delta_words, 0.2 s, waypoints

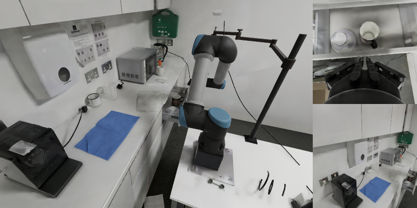R 320 770 1218, -31 94 14, 41 0 91, 10. Camera 707, 0 58 82, 100 0 0

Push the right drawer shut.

R left 47 down 5 away 16 tipaway 3 ccw 1 tipleft 6 close 1
